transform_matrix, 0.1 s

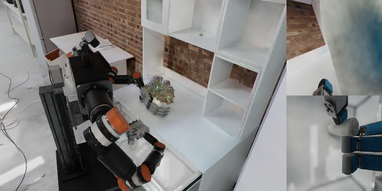R 195 -164 -81, 0 0 -100, -29 -96 0, 0, tips -97 -76 128, -94 -104 131, -49 -84 85, -25 -100 81. L 492 -17 70, 99 -5 -14, -3 -98 17, 126, tips -104 41 146, -147 190 136, -117 205 135, -85 217 135. Camera -115 -1162 1019, 31 77 -56, 93 -37 0
right matrix: 0.958 -0.286 -0.005 0.195 -0.286 -0.958 0.000 -0.164 -0.005 0.002 -1.000 -0.081; gripper: 0.000; thumb: -0.097 -0.076 0.128; index: -0.094 -0.104 0.131; middle: -0.049 -0.084 0.085; ring: -0.025 -0.100 0.081
left matrix: 0.142 -0.027 0.990 0.492 0.166 -0.985 -0.051 -0.017 0.976 0.171 -0.135 0.070; gripper: 0.126; thumb: -0.104 0.041 0.146; index: -0.147 0.190 0.136; middle: -0.117 0.205 0.135; ring: -0.085 0.217 0.135

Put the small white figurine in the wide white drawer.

right matrix: 0.958 -0.286 -0.006 0.194 -0.286 -0.958 0.000 -0.163 -0.006 0.001 -1.000 -0.082; gripper: 0.027; thumb: -0.098 -0.068 0.134; index: -0.093 -0.102 0.130; middle: -0.067 -0.117 0.125; ring: -0.041 -0.132 0.121
left matrix: 0.141 -0.028 0.990 0.452 0.164 -0.985 -0.051 -0.016 0.976 0.170 -0.134 0.069; gripper: 0.136; thumb: -0.104 0.039 0.146; index: -0.150 0.195 0.133; middle: -0.120 0.210 0.133; ring: -0.088 0.223 0.132
